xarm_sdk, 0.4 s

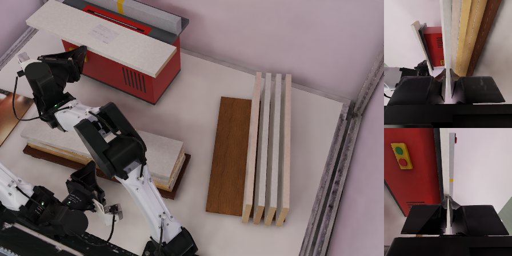R 399 119 244, 98 21 0, 0 0 100, 0. L 140 -19 104, 97 -23 -13, -13 1 -99, 6. Camera -309 -439 1073, 55 18 -82, 31 -95 0
right.set_servo_cartesian([399.1, 119.0, 244.1, 90.3, 0.0, 102.3])
right.set_gripper_position(0)
left.set_servo_cartesian([139.8, -19.2, 103.5, -97.5, -1.3, -103.0])
left.set_gripper_position(63)

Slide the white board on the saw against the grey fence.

right.set_servo_cartesian([454.9, 108.1, 242.9, 90.4, 0.2, 110.7])
left.set_servo_cartesian([139.8, -19.2, 103.5, -97.5, -1.4, -103.0])
left.set_gripper_position(61)
